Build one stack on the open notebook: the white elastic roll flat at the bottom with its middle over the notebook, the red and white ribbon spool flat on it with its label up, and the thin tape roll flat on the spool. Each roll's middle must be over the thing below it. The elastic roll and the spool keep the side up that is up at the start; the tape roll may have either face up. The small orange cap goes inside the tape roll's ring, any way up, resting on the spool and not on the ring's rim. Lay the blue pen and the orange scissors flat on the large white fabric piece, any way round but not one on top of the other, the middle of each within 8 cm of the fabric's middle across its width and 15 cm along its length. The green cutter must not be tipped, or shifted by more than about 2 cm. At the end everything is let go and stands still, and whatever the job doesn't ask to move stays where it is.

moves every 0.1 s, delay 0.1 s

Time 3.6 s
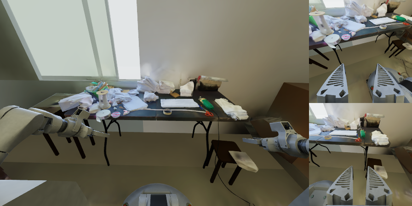C527 R639629373497565576600499505053e600593243 L412628385523574563594500465119e386571254 E500527

R515505484
R515505483498499501493e512490488
R521503479497499501493e515487487
R527505474497499500500 Le495491498
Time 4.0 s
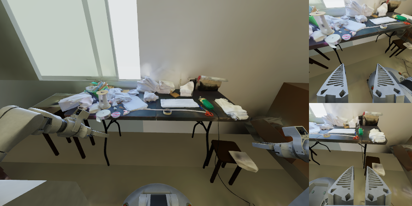C527 R647630366496566575600500505046e604590238 L412628386523574563594500465119e386571254 E500527

R515504483 Le494490498
R515505484498499500493
R518503482498499500493
R520503482
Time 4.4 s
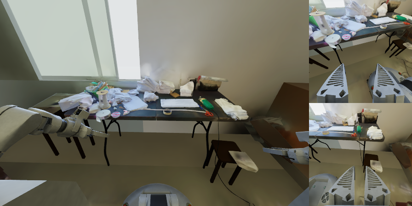C527 R655631358495568573600500506038e608586234 L412628386523574563594500465119e385568253 E500527

R516504485498500499500
R512503488 Le495490498
R510501491 Le494489498
R509502492499500500500 L498500500
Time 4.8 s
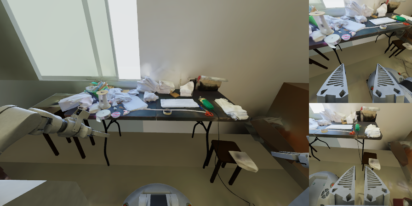C527 R660632353495569572600500506036e610584232 L412628386523574563594500465119e384567253 E500527

R508502493
R507501494
R506501494499499499500
R506501494 Le494488498
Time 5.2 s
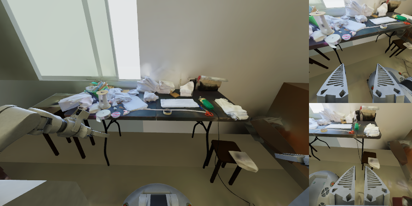C527 R663632351495570571600501506036e610583231 L412628386523574563594501465119e383566253 E500527

R507500494 Le493486498
R506501495 L497500500
R503501497
R502500499
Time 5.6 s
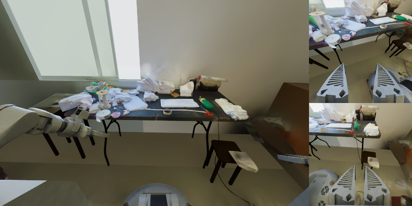C527 R665633349495570571600500507036e611582231 L412628386523574563594500465119e382563253 E500527

hold
hold
hold
B505501501
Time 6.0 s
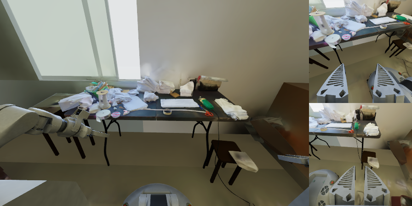C527 R665633349495570571600500507036e611582231 L412628386523574563594500465119e382563253 E500527

B510502502
B514503503
B518504504
B520505504
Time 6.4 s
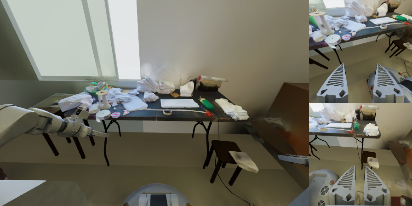C527 R665631351495571571600500507036e612581233 L412626388523574563594500465119e382561255 E500527

B521505504
B521505504
B521505504
B521505505
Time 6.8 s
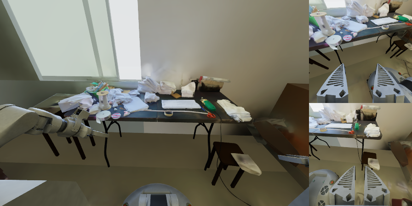C528 R667629343495571571600500507036e613578225 L415624381524574563593500465119e383558248 E500527

B521505505
B521505505
B521505504
B521505504
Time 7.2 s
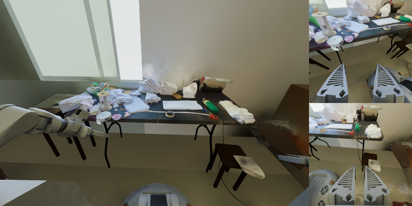C527 R664628354494571571600500508036e611577236 L411623389523574563594500466119e381557256 E500527

B521505504
B521505504
B521505505
B522505505
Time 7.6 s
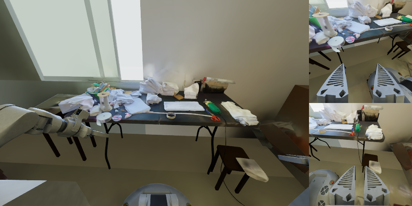C527 R671627346495571571600500507036e616576228 L418622384523574563594500465119e387556251 E500527

B522505505
B522505505
B521505504
B521505504
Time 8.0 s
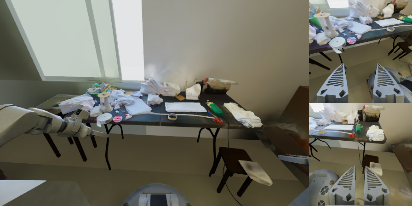C528 R670632350495571571600500506036e615581232 L417627388524574563593500464119e386562256 E500527

B521505504
B521505504
B521505504
B521505505
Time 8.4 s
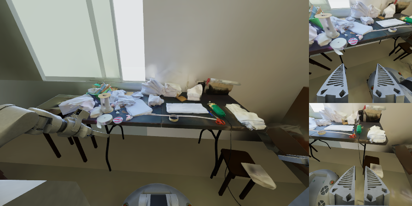C528 R668630347496571571600500506036e613579229 L415625386524574563593500464119e383560253 E500527

B521505505
B521505505
B521505504
B521506504
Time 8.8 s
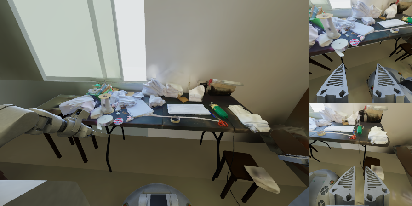C528 R671630349495571571600500507036e617579230 L418625386523574563594500465119e387560253 E500527

B521506504
B521506504
B522505504
B522505505
